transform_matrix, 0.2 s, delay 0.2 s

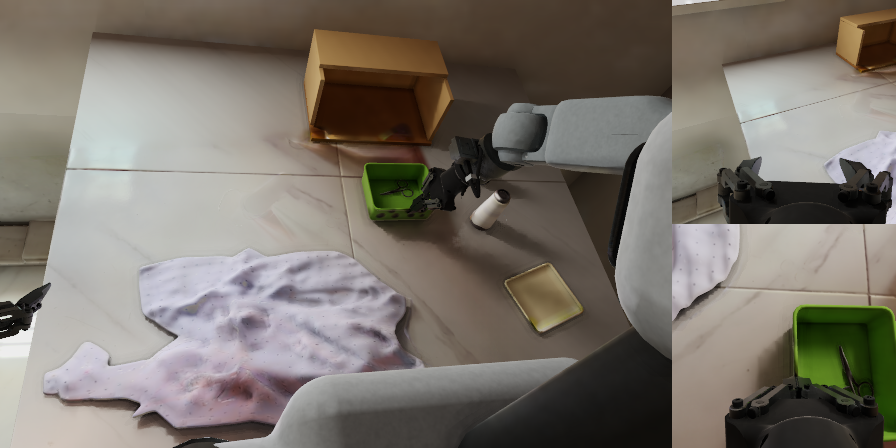R 519 -200 44, 11 28 -95, 99 2 12, 2. L 298 447 227, 75 -31 -58, -39 -92 -1, 89. Camera -12 202 857, 51 -24 -83, -12 -97 21
right matrix: -0.057 0.992 0.109 0.519 0.958 0.023 0.284 -0.200 0.279 0.121 -0.953 0.044; gripper: 0.002
left matrix: 0.527 -0.391 0.755 0.298 -0.233 -0.920 -0.314 0.447 0.817 -0.011 -0.576 0.227; gripper: 0.089

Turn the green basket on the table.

right matrix: -0.205 0.976 0.072 0.522 0.940 0.176 0.293 -0.210 0.274 0.128 -0.953 0.042; gripper: 0.000
